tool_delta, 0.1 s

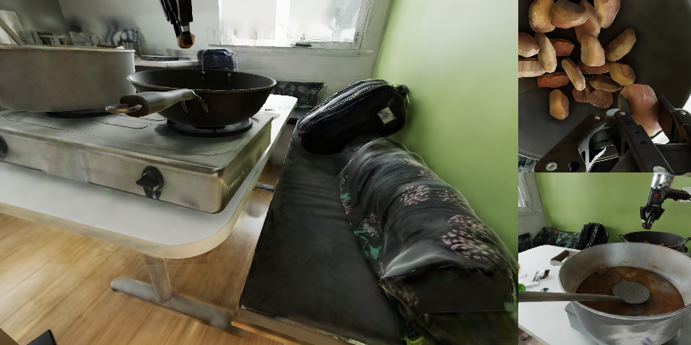R -180 -21 590, 11 97 21, -60 -10 79, 31. Camera 287, 2 50 87, 100 -5 0

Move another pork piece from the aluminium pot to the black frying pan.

R482466506501505498469
